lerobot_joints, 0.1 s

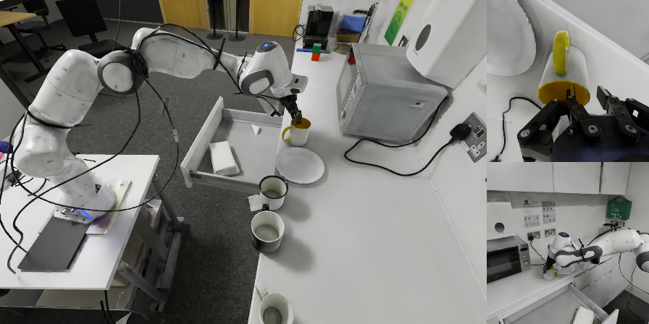R joints 34 49 -22 -67 17 140 -4, 822 285 86, 45 9 -89, -29 96 -5, 41. Camera 601 -458 629, -1 68 -74, 100 1 0
{"j1.pos": 34.2, "j2.pos": 48.8, "j3.pos": -21.8, "j4.pos": -67.0, "j5.pos": 17.3, "j6.pos": 140.3, "j7.pos": -4.4, "grip.pos": 47}

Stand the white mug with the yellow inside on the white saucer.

{"j1.pos": 34.4, "j2.pos": 47.8, "j3.pos": -21.3, "j4.pos": -69.9, "j5.pos": 18.0, "j6.pos": 144.0, "j7.pos": -5.0, "grip.pos": 1}
